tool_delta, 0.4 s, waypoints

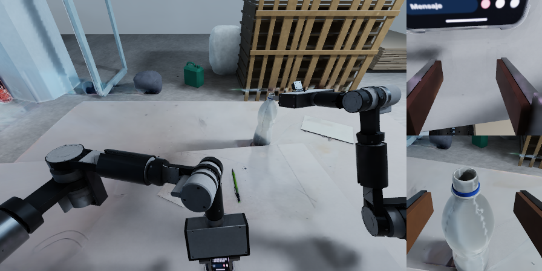R 310 359 679, -22 42 88, 97 0 24, 56. L 46 581 151, 11 90 -42, 99 -10 5, 37. Base. Head 0 39. Camera 621, 0 63 77, 100 0 0

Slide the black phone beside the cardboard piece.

R500500500500500500499 L508498515500499498499 B500500500 E500499
